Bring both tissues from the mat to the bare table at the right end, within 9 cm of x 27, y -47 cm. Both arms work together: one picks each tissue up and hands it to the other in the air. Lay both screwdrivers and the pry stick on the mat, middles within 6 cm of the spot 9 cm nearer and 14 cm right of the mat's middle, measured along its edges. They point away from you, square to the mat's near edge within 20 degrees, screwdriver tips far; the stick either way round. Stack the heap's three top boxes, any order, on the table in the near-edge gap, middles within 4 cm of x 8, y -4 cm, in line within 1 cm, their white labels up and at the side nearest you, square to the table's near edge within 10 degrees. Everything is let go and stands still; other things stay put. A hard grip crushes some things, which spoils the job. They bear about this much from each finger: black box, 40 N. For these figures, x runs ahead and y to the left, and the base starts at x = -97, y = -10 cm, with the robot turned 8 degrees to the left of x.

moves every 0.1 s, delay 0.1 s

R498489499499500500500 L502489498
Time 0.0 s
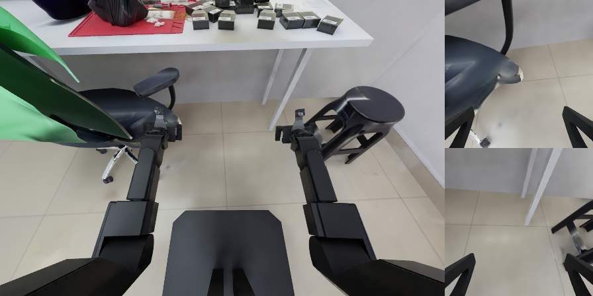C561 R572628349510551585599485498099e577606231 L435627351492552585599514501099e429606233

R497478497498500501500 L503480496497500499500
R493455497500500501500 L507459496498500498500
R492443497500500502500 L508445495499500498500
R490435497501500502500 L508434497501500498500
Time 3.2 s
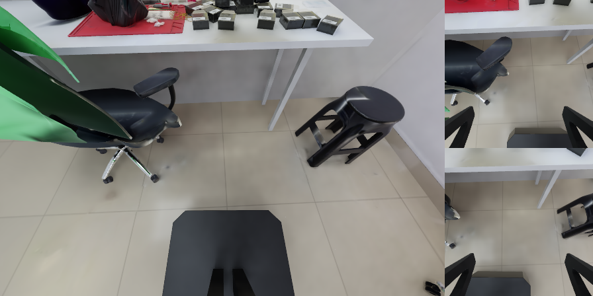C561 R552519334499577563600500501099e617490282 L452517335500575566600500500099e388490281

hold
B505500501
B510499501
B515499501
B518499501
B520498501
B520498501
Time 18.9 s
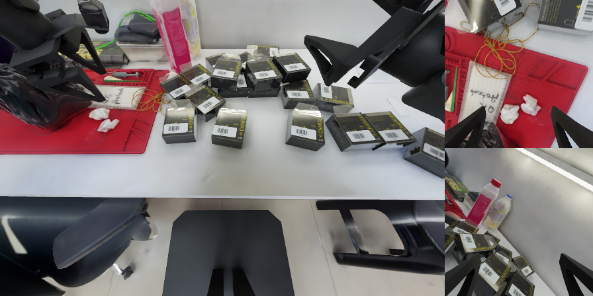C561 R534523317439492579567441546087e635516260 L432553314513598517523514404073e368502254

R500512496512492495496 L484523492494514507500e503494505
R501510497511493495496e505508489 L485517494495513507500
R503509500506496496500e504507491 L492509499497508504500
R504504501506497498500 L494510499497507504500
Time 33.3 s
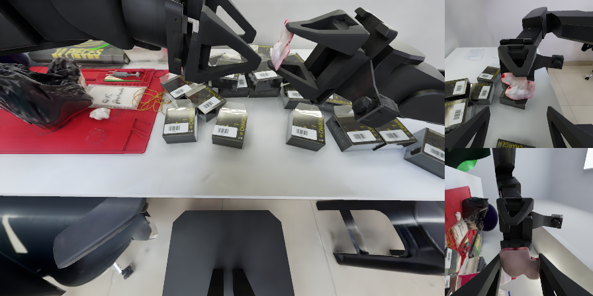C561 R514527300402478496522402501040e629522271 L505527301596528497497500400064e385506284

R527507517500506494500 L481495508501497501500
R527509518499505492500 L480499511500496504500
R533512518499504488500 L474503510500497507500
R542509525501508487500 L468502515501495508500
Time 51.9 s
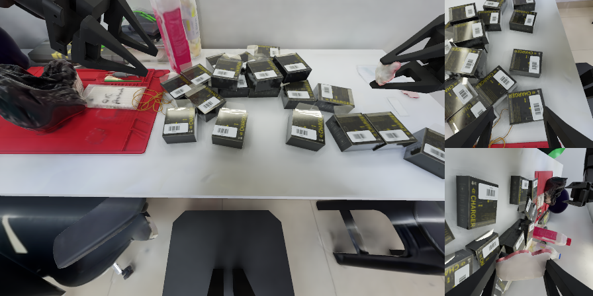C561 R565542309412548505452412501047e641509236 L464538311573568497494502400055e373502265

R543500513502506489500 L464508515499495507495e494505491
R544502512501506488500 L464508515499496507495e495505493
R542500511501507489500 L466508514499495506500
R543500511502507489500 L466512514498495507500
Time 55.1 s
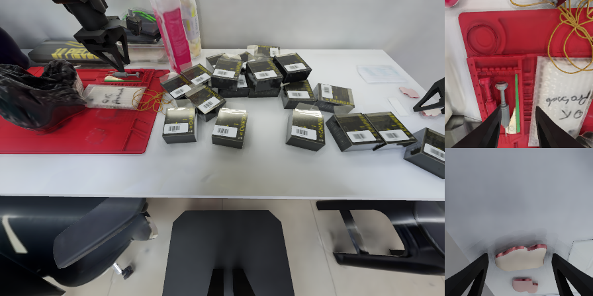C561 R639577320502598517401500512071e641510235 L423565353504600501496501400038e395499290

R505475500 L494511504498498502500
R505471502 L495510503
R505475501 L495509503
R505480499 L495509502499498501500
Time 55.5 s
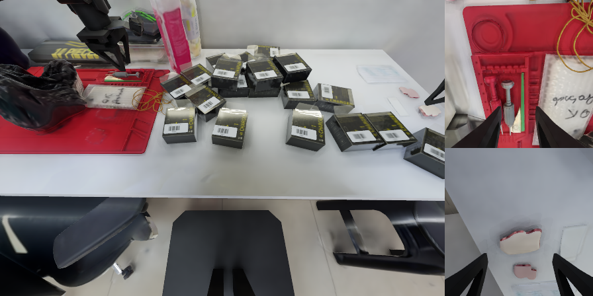C561 R639570320501599516401499513071e641509234 L423566355502600501497501400038e396500292

R505485499 L495509501
R505487500 L496508499
R505488499 L496508499
R505488499 L496508499
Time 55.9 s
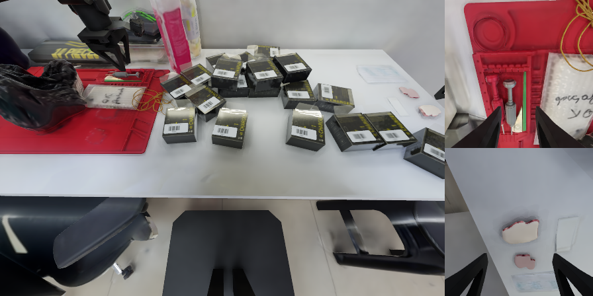C561 R639565320501599516401499513071e641509234 L422566356501600501497501400038e397500293

R505488499 L496508499e503499502
R505489499 L497506499e503497502
R505488499 L495501500
R505491499 L499497501
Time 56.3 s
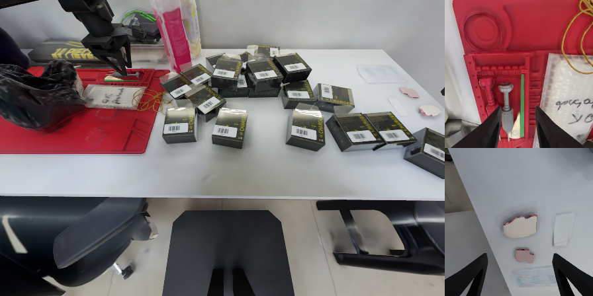C561 R639562320501599516401499513071e641509233 L422569355501600499497499400038e397501293

R505494500 L500498501
R505497499
R505497499 L501497501
R505497499
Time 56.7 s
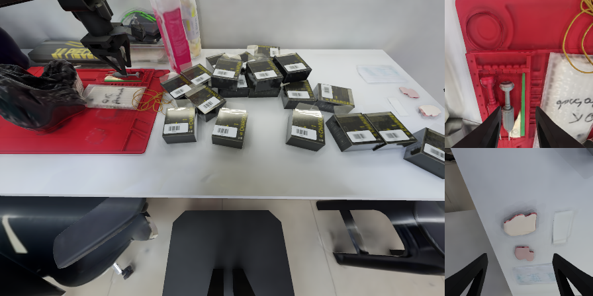C561 R639561320501599516401499513071e641509233 L421569355501600499498499400038e397500293

R505497499
R504497499
R504498499
R502499499
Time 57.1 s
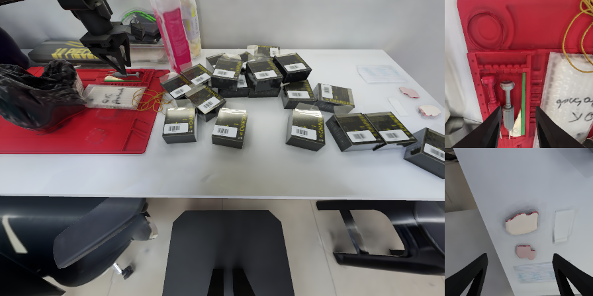C561 R640560320502599517401499513071e641509233 L421568355501600499498499400038e397500293

hold
hold
hold
hold
L499503503500500501482
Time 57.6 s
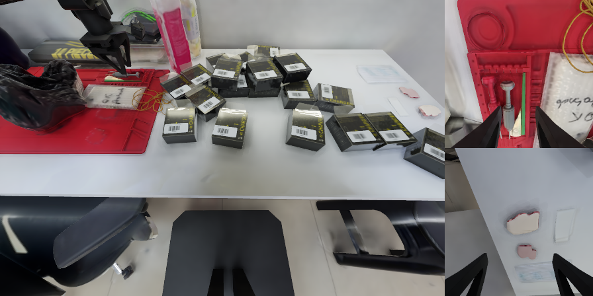C561 R640560320502599517401499514071e641509232 L422568355501600499498499400038e398500293

L499506506500501501482
L502509507500501500492
L503512507
L502517502
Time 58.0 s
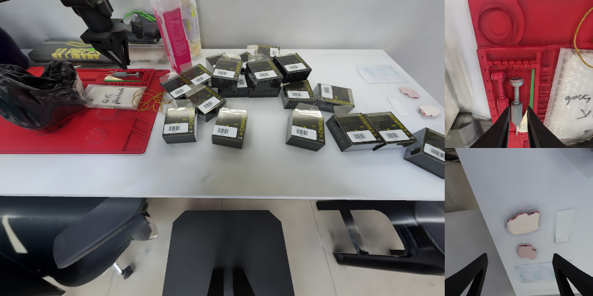C561 R640560320502599517401499514071e641509232 L421568358498600501497501400019e399501294

L501516500
L501514498
L501513498
L501514497
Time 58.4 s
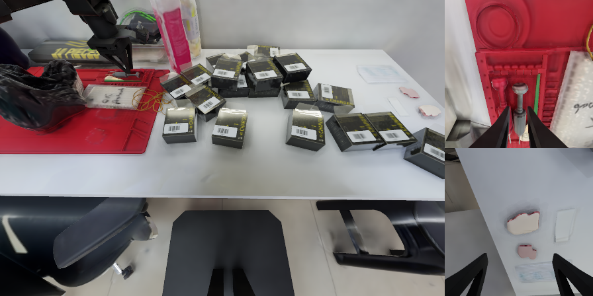C561 R640560320502599517401499514071e641509232 L421572359498600501497501400019e400504296

L501515497
L501513497e501502501
L501509497e501500501
L500508496
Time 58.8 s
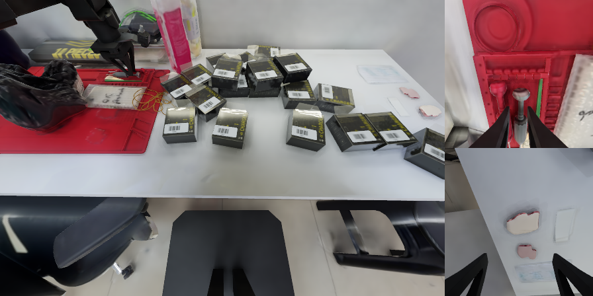C561 R640560320502599517401499514071e641509232 L421574360500600502497502400019e400505296

L501507496499501500480
L501507496499501500480
L500507496498501500493
L499507496
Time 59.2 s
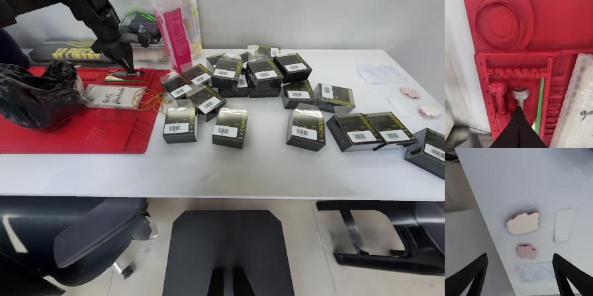C561 R640560320502599517401499514071e641509232 L421574360500600502497502400000e400504296

L500507496
L501507496
L501507496
L500507497
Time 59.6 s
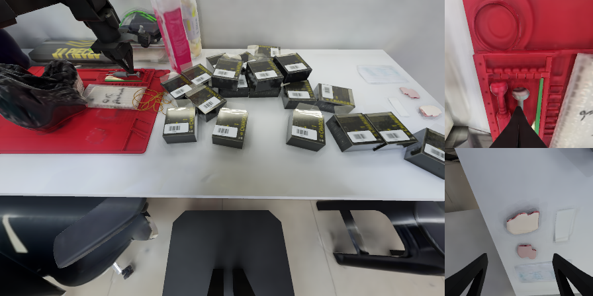C561 R640560319502599517401499514071e641509232 L421574360500600502497502400000e400504296

L500507497
L500507497
L501501497499500500514
L501496496499500500512
L499491494498501500527
L498487495498501499518
L500487499500500499510
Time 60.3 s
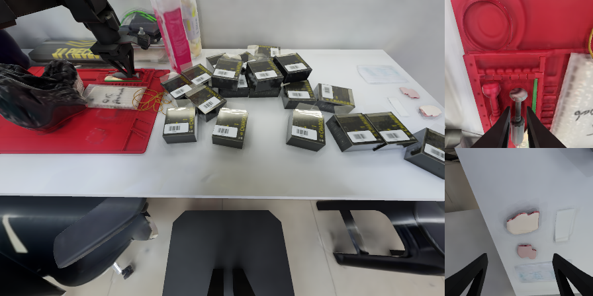C561 R640560319502599517401499514071e641509232 L421575357500600498497498400022e400504296

L499485504503500500500
L500489503
L501491503
L501491503
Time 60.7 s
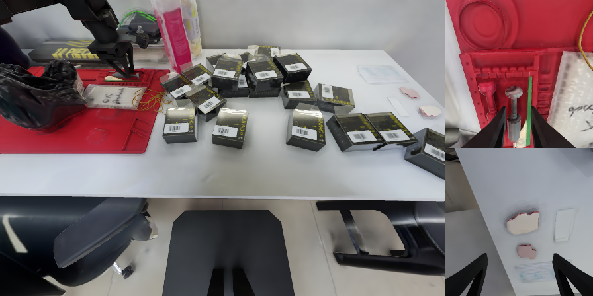C561 R640560320502599517401499514071e641509232 L421574357500600497497497400027e400503296

L500491502
L501491502
L502494502
hold
hold
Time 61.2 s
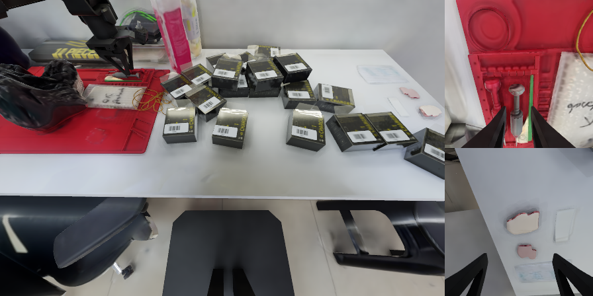C561 R640560320502599517401499514071e641509232 L421571358501600499496499400027e400502296

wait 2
L500504500500500500491
L500508500500500500491
L500511499500501500494
L499514497
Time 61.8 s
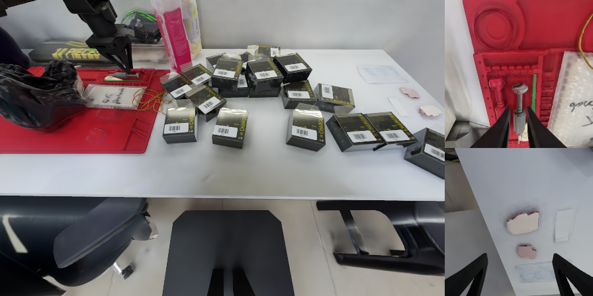C561 R640560319502599517401499514071e641509232 L421571359500600501495501400018e400502296

L500516495
L498515496
L497512496
L497510496
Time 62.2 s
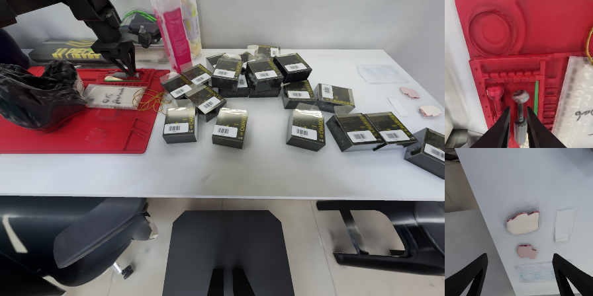C561 R640560320502599517401499514071e641509232 L422574359500600501494501400018e400504296

L496508497e499499499
L496507497499500500482e499498499
L494505496499500502482
L497501498500500501495
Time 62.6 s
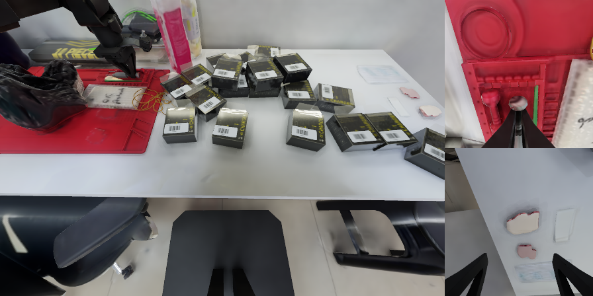C561 R640560320502599517401499514071e641509232 L422576358501600500494500400006e400505296

L497501498500500501495
L497501498500500500495
L497501498
L497501499
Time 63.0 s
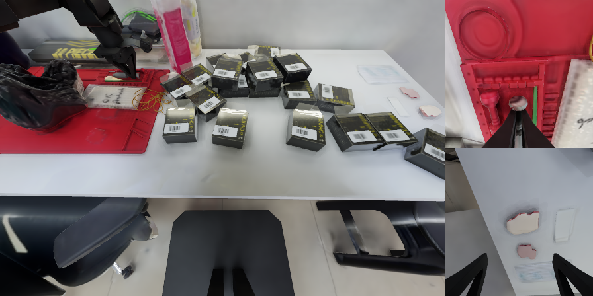C561 R640560319502599517401499514071e641509232 L422576358501600500494500400006e400505296

L498501500
L498501500
L498501500
L498501500
hold
L499490500500500500504
L499480500
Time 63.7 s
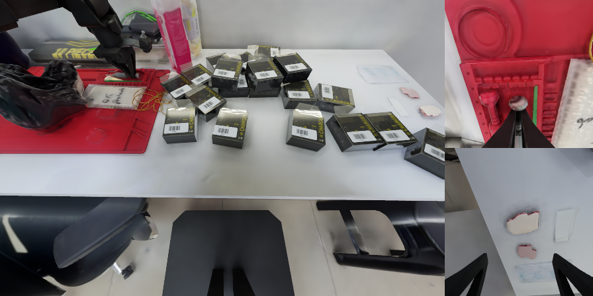C561 R640560319502599517401499514071e641509232 L421576358500600500494500400006e399503295

L501467495501504499500
L502461490501508500500
L505472480501514499500
L507487475501519499500
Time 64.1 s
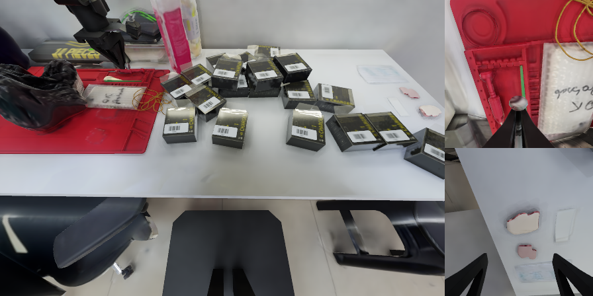C561 R640560319502599517401499514071e641509232 L420565354499600500487500401006e398498292

L510495471500520497500
L512498470499520498500e488486483
L513495468499522499500
L514487469501523499500
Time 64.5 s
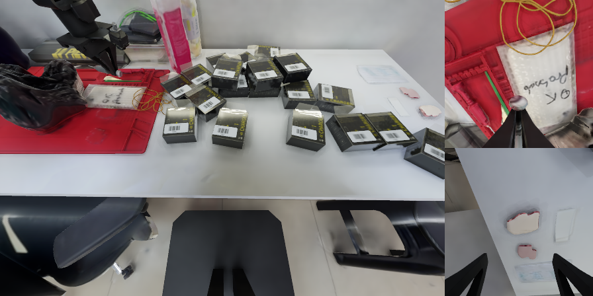C561 R640560320502599517401499514071e641509232 L419564343499600499462499407006e391495285

L513492467500522498500
L511496466499522499500
L509497467499522499500
L509497467500522498500
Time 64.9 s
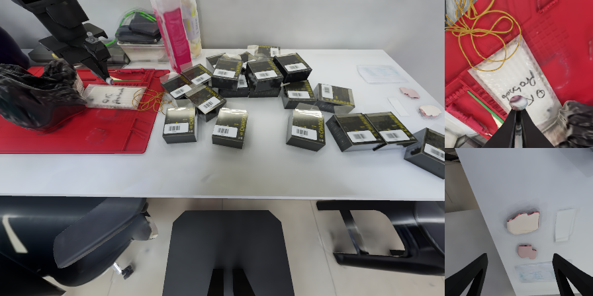C561 R640560320502599517401499514071e641509232 L420562331499600500436500424006e385489276

L506501465499522499500e494477477
L501503465499521501500e494478477
L497503466499521502500
L499506466499521500500
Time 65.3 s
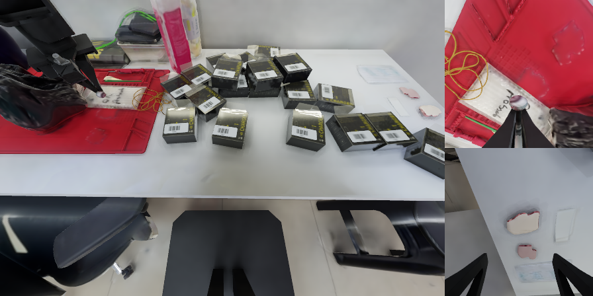C561 R640560320502599517401499514071e641509232 L420562321500600501418500443006e382485269

L497507466499520500500
L497507467499520500500e481510475
L496507467499519500500e479516474
L501508466498519497500
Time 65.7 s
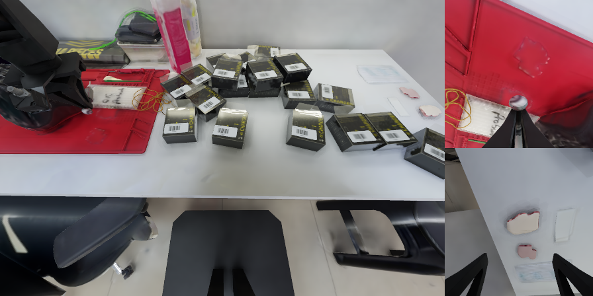C561 R640560320502599517401499514071e641509232 L416564310498600502405499468006e376485258

L499509467498519499500
L498505473499516500500
L501504481499510499500
L502507487500507499500e491517490
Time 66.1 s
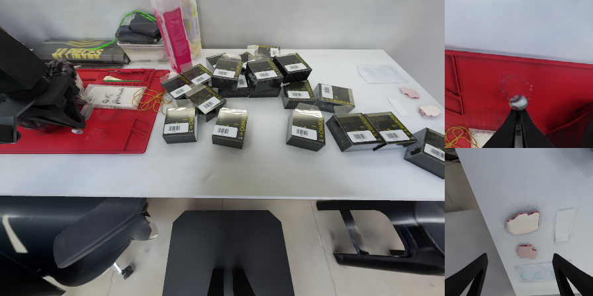C561 R640560320502599517401499514071e641509232 L415568299499600500400499491006e369491248

L501509491500506500500e492518494
L504512489498504498500
L503510495499503499500
L503508499
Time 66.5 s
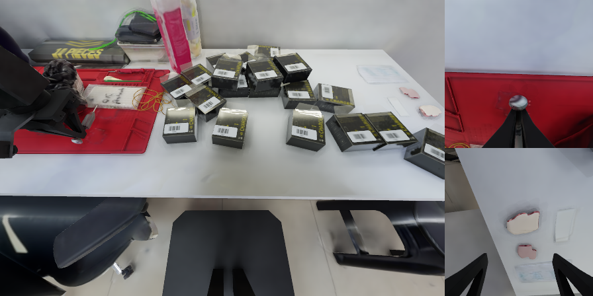C561 R640560320502599517401499514071e641509232 L414571296500600500400500497006e366497245

L502509499e497513503
L502508499e497515502
L504507499
L503507499
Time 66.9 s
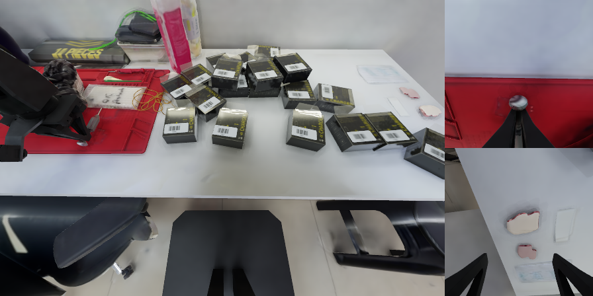C561 R640560320502599517401499514071e641509232 L415574296500600500400500498006e366500245

L502505500
L502502500e499508501
L502501500e499508501
L503501500500500499514
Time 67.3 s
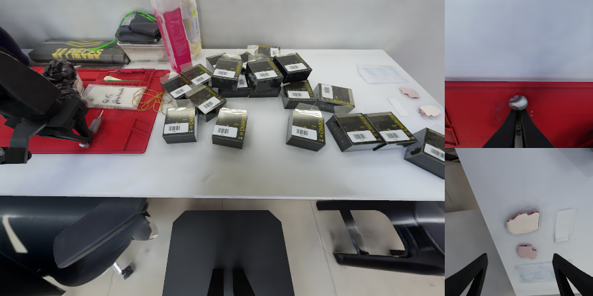C561 R640560320502599517401499514071e641509232 L414576296499600501400499499006e365502246

L502500500500501500513
L503500499499501500509
L502499500
L502500500
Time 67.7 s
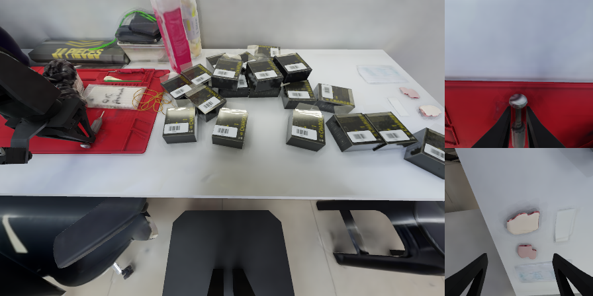C561 R640560320502599517401499514071e641509232 L414576296500600501400500498017e365503245

hold
hold
hold
hold
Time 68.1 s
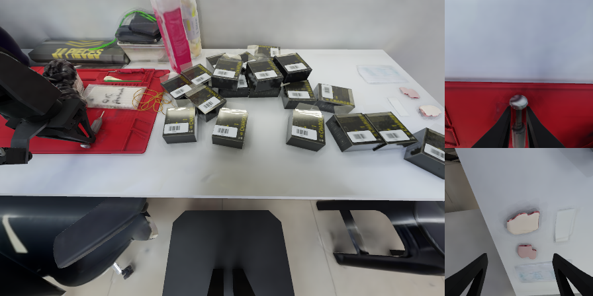C561 R640560320502599517401499514071e641509232 L415576296500600500400500498017e365503245

L501489500
L501478500
L503471515503494500500
L504470528505487500500
L507480534503484500500
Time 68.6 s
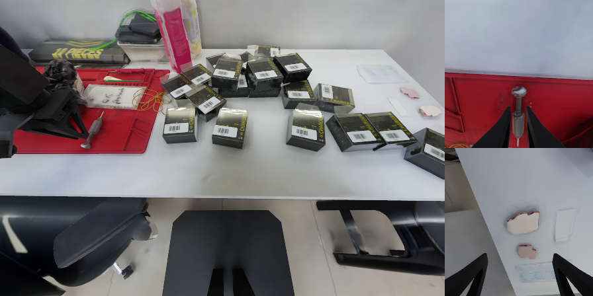C561 R640560320502599517401499514071e641509232 L416569295500600498400500492017e366501246

L504487540503481501500
L504492540502481501506
L505497537500481500506
L505496538501480500505
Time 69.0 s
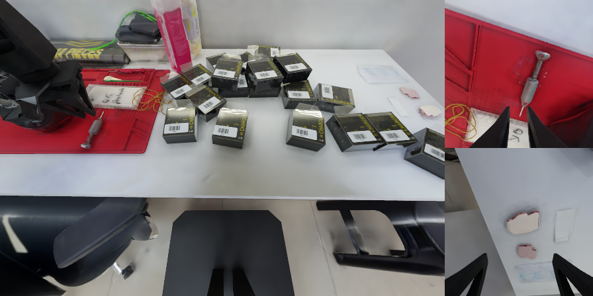C561 R640560320502599517401499514071e641509232 L419565308500600500405500468020e371498258

L504496538501479500500
L506496538501480500500
L506496537501480499500
L507496537500480499500e525478525
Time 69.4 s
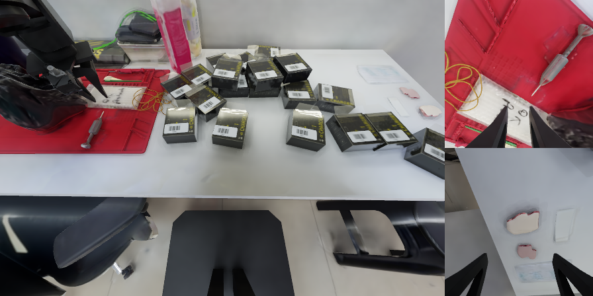C561 R640560320502599517401499514071e641509232 L422565319500600499418500443023e377499270

L500491543503479503500
L497485547504477502513
L497490544503477501513
L493494542502477502508
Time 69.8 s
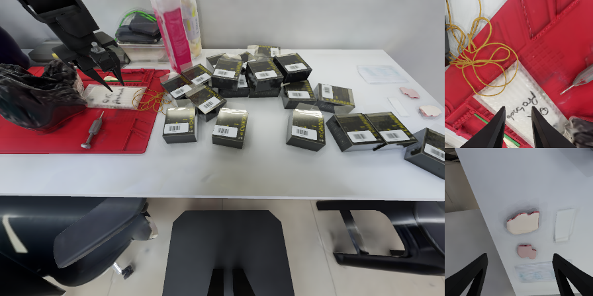C561 R640560320502599517401499514071e641509232 L426564331502600498435500424032e387493280

L494495541502477502500
L491497540502477502500e536474519
L488497539502478504500e536478519
L487498537502478504500
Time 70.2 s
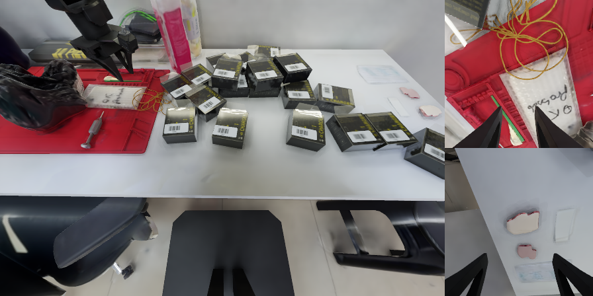C561 R640560320502599517401499514071e641509232 L427566344503600497459499409036e398488288

L486501536503480504500
L487499524502486503500
L488499521502489502500e506510508
L491500519502489501500e502514508
